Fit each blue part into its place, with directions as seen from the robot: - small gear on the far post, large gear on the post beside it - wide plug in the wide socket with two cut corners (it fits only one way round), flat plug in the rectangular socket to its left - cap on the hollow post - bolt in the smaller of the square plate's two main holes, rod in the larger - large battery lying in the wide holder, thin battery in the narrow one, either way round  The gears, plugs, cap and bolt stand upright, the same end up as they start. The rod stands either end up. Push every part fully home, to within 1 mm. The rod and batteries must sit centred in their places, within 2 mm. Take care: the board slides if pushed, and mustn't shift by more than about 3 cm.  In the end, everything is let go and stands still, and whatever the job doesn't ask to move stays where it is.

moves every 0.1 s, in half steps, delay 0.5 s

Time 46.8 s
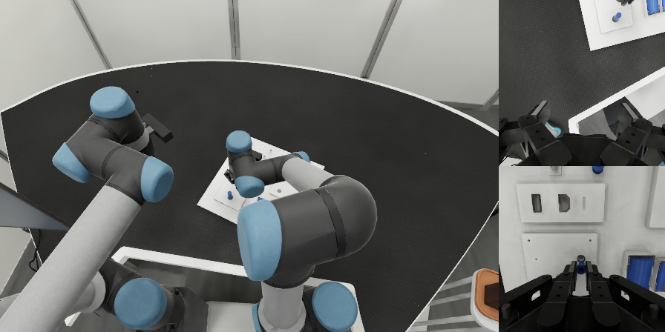C560 R491752374499600497590499455011 L431685354501600500574499433085

R500508502513500492490
R500510500517500492490
R500508498511500495490
R500504498
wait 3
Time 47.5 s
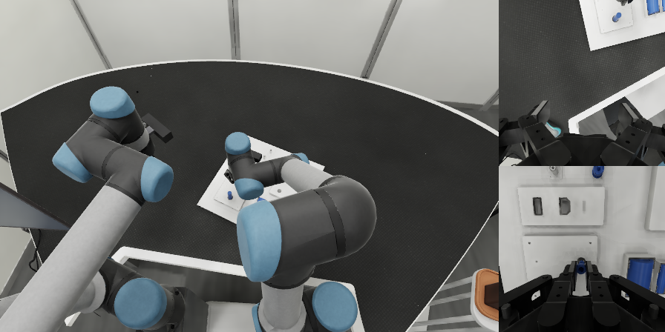C560 R491752375502600503589499455011 L431685354501600500574499433085

R500502498
R500504498
R500506498
R500506498
R500506498
R500504498
R500506498
R500506498
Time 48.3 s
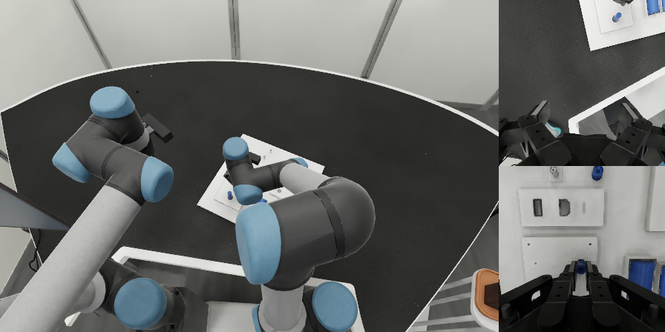C560 R491753375503600505589500455011 L431685354501600500574499433085

R500504498
hold
hold
hold
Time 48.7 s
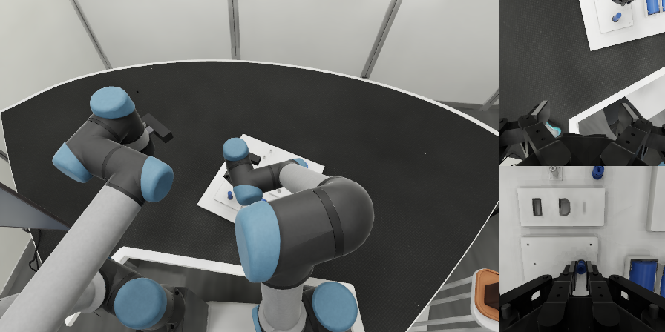C560 R491754375503600505589500455011 L431685354501600500574499433085

R500504500
R500506500
R500508500
R500506500
R500504500500500500519
R500502500500500500519
R500500500500500500519
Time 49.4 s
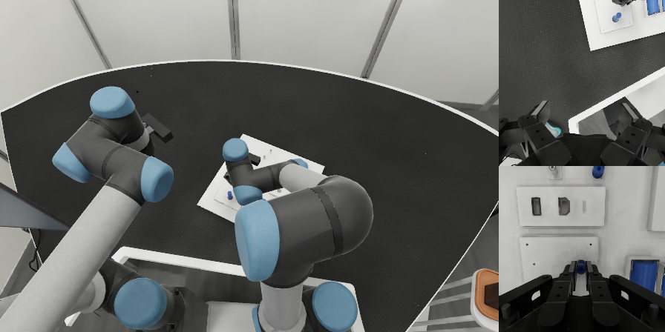C560 R491755375503600505589500455011 L431685354501600500574499433085

R500500500500500500509
hold
hold
hold
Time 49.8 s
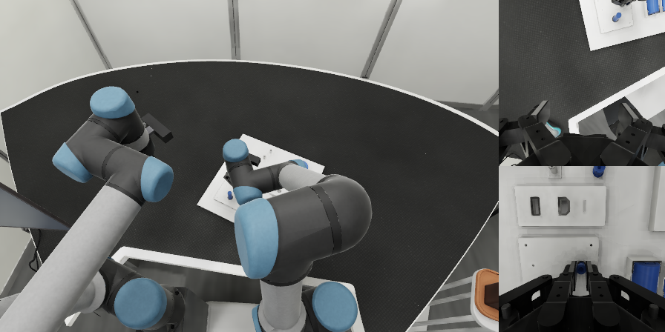C560 R491755375503600505589500455021 L431685354501600500574499433085

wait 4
R500488500
R500476500
R500470502
R500480502
R499490504
R499494504
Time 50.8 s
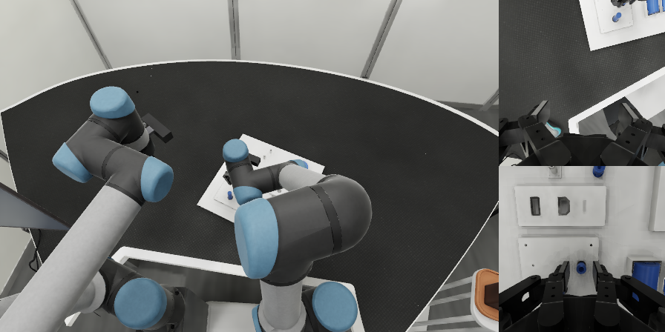C560 R491755375503600504589499455030 L431685354501600500574499433085

R499494504
R500496504
R500496504
R500496502
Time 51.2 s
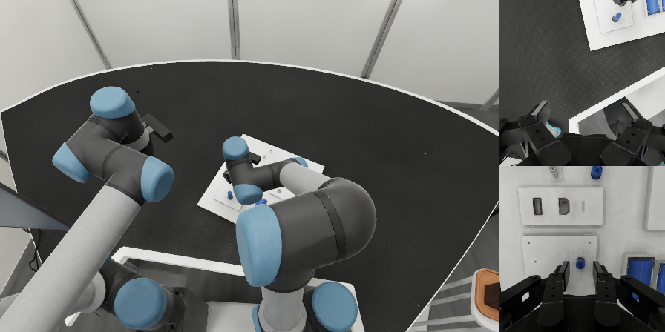C560 R491752374503600504589499455030 L431685354501600500574499433085

R500496502
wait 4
R520502534498500500500
R568506606494500503500
R619510667491500505500
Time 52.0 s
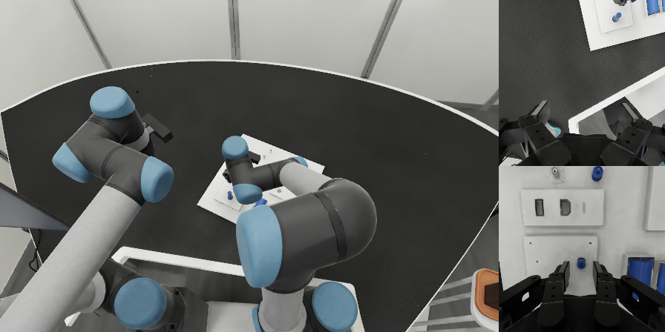C560 R491751375503600505589499455030 L431685354501600500574499433085

R620512652493500505500
R570510580
R521508520
R500506498
R500504498
R500504498
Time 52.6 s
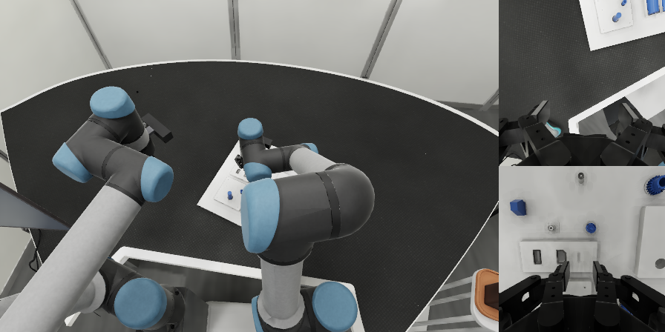C560 R507752398501600501589500455030 L431685354501600500574499433085

R500504498
R500504498
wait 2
R500512498
R500532498
R502542498
R502528498
R500510498
hold
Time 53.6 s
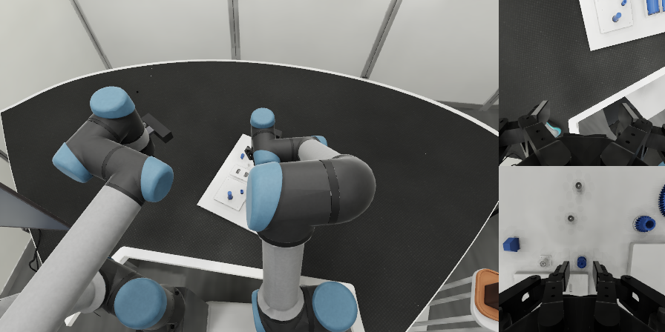C560 R510753400500600500590500455030 L431685354501600500574499433085

hold
hold
R500500498498500500470
R500500498500500500470
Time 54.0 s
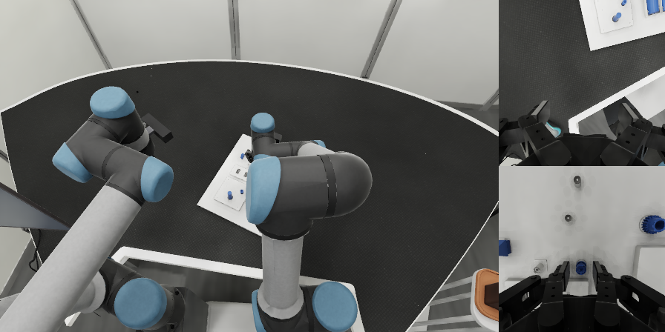C560 R510758400500600500590500455030 L431685354501600500574499433085

R500500500500500500472
R500500500500500500487
R500500500498500500488
R500500500500500500488
R500500500500500500488
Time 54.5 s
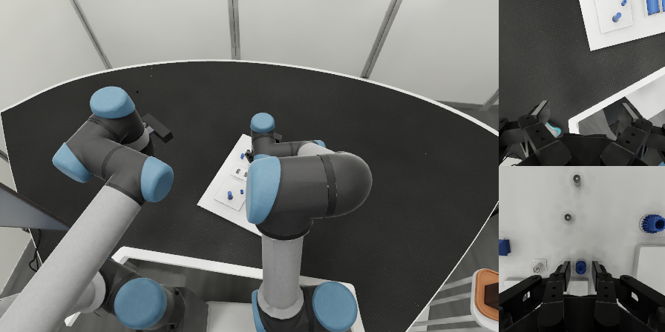C560 R510758400500600500589500455013 L431685354501600500574499433085

hold
hold
hold
hold
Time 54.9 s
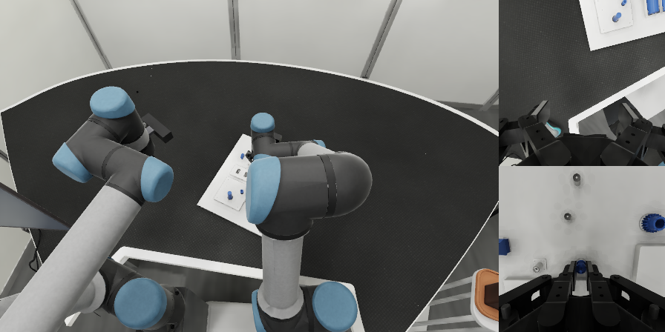C560 R510758400500600500589500455012 L431685354501600500574499433085

hold
hold
hold
hold
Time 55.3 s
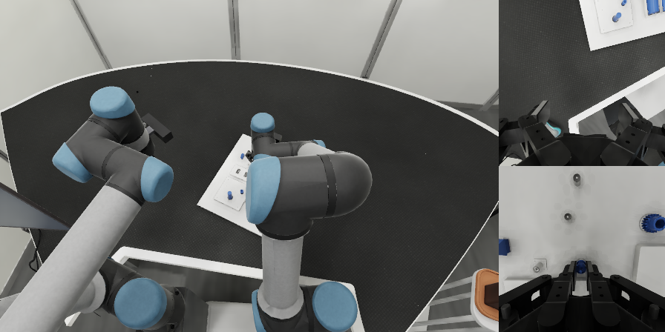C560 R510758400500600500589500455012 L431685354501600500574499433085

R500488500
R500464502
R500454502
R500466504
R500486502
R500494504
R500494504
R500496504
R500496504
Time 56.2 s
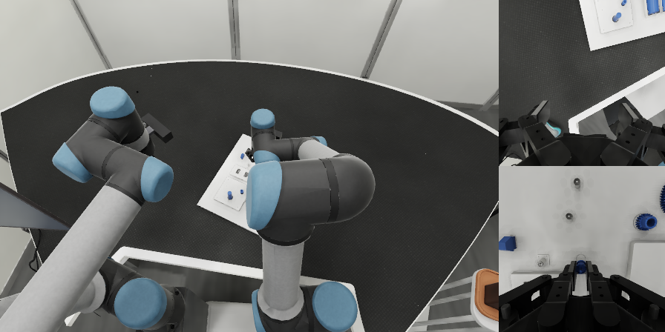C560 R510753400500600499589499455012 L431685354501600500574499433085

R500496504
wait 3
R474500515
R426502537
R403504544
R433506526
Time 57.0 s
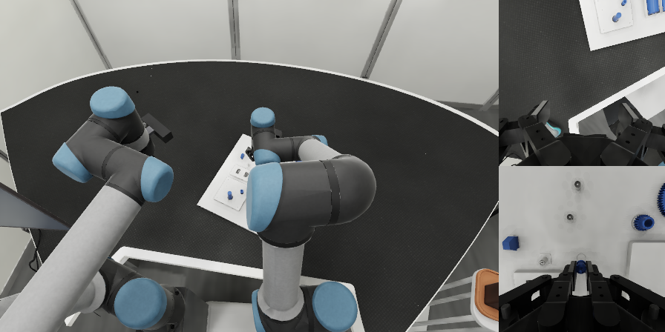C560 R510752400500600499590499455012 L431685354501600500574499433085

R476506505
R498506496
R498506496
R498504498
hold
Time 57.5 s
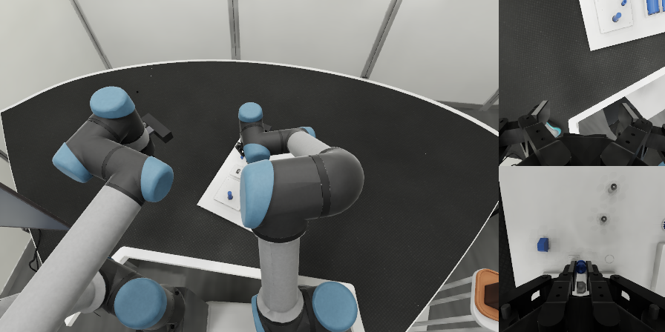C560 R498752407500600500589500455012 L431685354501600500574499433085

hold
hold
hold
R500502498
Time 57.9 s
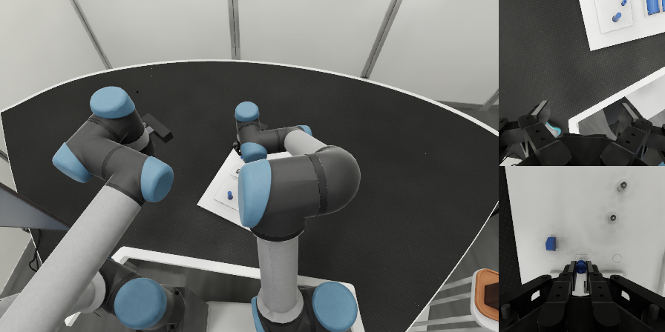C560 R497752406500600500589500455012 L431685354501600500574499433085

R500508498
R500510498
R500508500
hold
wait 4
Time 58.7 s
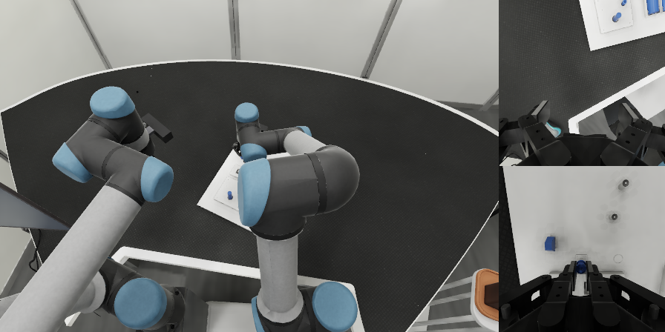C560 R497754406500600500589500455012 L431685354501600500574499433085

R500502498
R500504498
R500504500
R500504500
R500504500
R500504500
R500504500
hold
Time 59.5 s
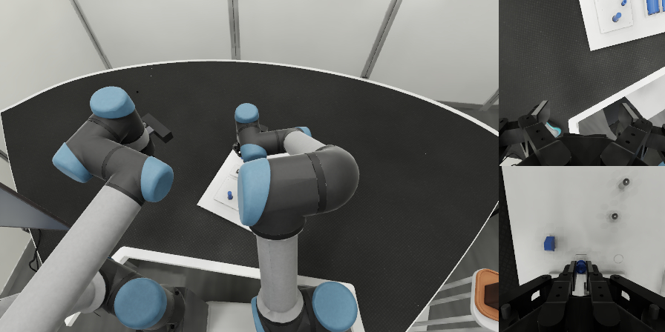C560 R497754406500600500589500455012 L431685354501600500574499433085

hold
hold
hold
R500502500500500500514
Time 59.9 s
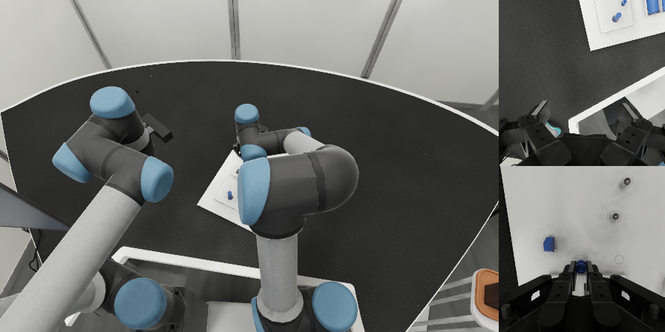C560 R497755406500600500589500455012 L431685354501600500574499433085

R500502500500500500514
R500500500500500500514
R500500500500500500506
hold
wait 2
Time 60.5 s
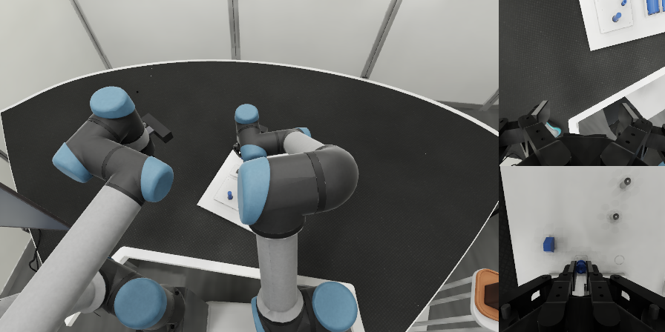C560 R497755406500600500589500455021 L431685354501600500574499433085

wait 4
R500486500
R500474500
R500464500
R500464502
R500462504
R499460506
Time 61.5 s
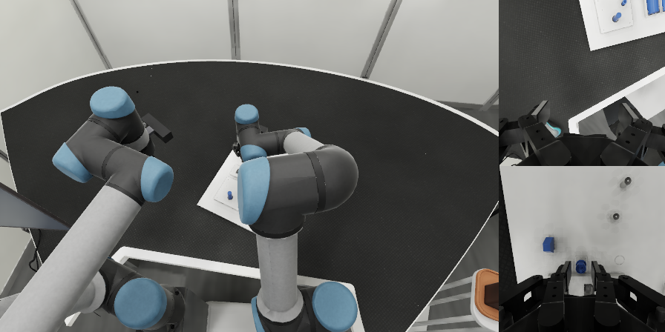C560 R497755406500600499589499455026 L431685354501600500574499433085

R499466506
R499478506
R500490504
R500492504
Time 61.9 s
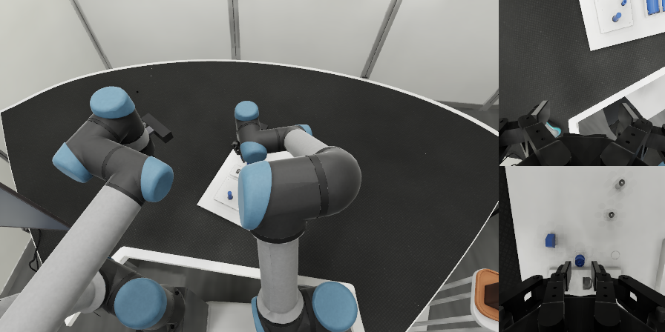C560 R497750406500600499589499455026 L431685354501600500574499433085

R500492504
R500492504
R500494504
R500496504
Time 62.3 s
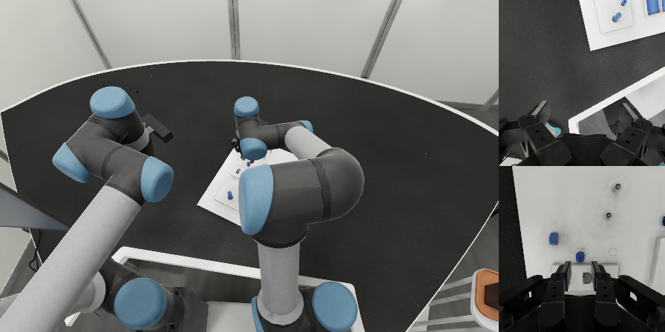C560 R497747406500600499589499455026 L431685354501600500574499433085

R500496502
hold
hold
hold
hold
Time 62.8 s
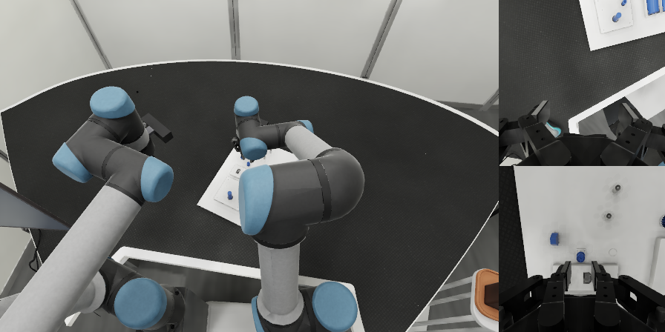C560 R497746406500600499590500455026 L431685354501600500574499433085

R489512526500504500500
R464538569500514500500
R454550584500516500500
R466538553500512500500
R490516513
R498506498
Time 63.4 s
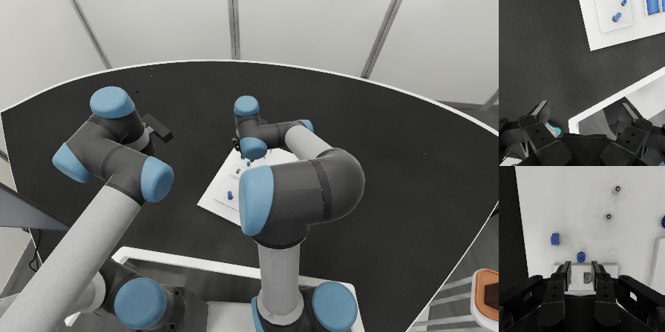C560 R497746407500600500589500455026 L431685354501600500574499433085

R498504498
R498504498
R498504498
R498504498
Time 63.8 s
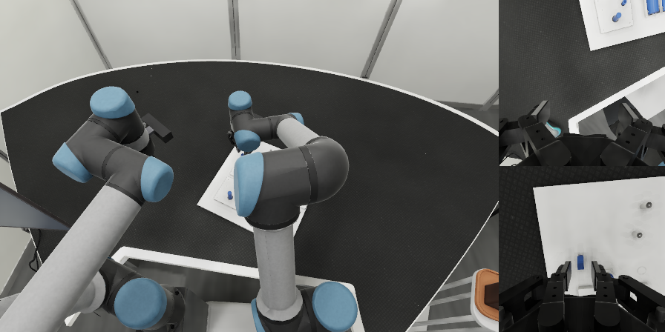C560 R491752418500600500586500448026 L431685354501600500574499433085

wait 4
R500512498500496500500
R500530498500490500500
R500538498500488500500
R500526498500492500500
R500510496
R500502496
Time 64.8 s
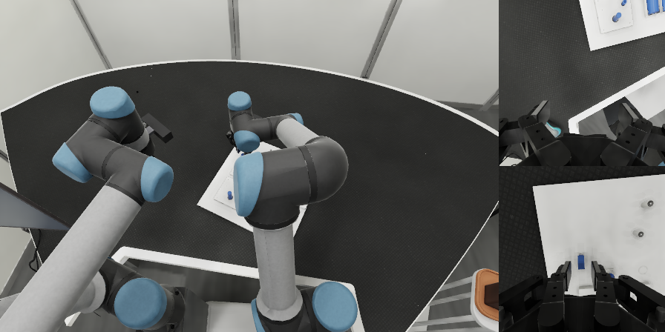C560 R491752418500600500586500449026 L431685354501600500574499433085

hold
hold
hold
hold
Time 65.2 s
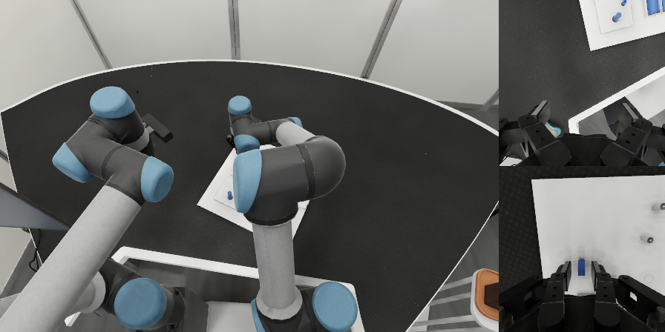C560 R491757418500600500588500453026 L431685354501600500574499433085

R500500500500500500473
R500500500500500500473
R500500500500500500475
R500500500500500500490
R500500500500500500491
R500500500500500500491
R500500500500500500491
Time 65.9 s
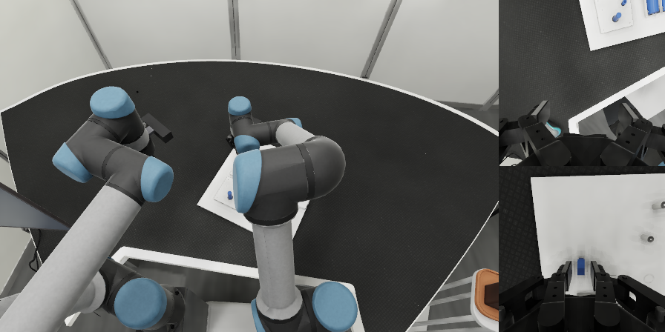C560 R491757417500600500588500453010 L431685354501600500574499433085

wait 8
R500490500
R500470500
R500460502
R500470504
R499486504
R499494504
R500494504
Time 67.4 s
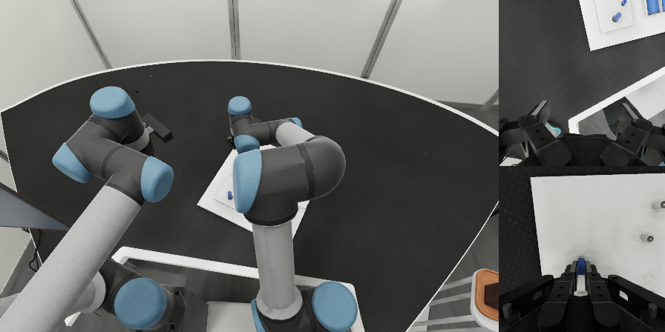C560 R491756417500600500588500453009 L431685354501600500574499433085

R500494504
R500494504
R500496504
R500496502
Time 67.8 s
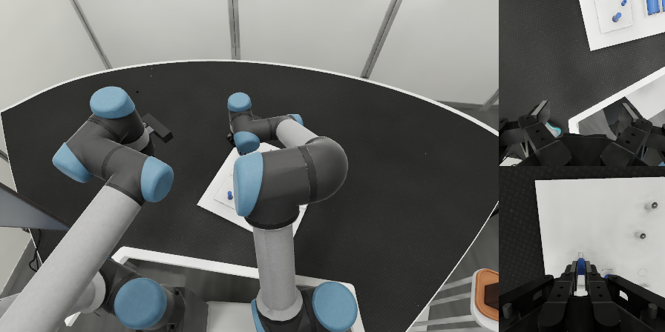C560 R491753417500600500588500453009 L431685354501600500574499433085

hold
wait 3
R491504463
R475510394500496500491
R469512363
